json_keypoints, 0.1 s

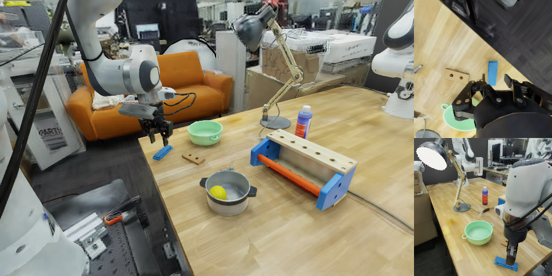R 356 360 61, 0 0 -100, -53 85 0, 58. Camera 160 -330 457, 45 75 -49, 84 -54 -5
{"arm": {"points": [356.7, 360.1, 180.9, 377.3, 327.1, 60.9, 335.7, 392.8, 60.9]}}

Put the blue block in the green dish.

{"arm": {"points": [358.5, 362.7, 168.8, 379.1, 329.7, 48.8, 337.4, 395.6, 48.9]}}
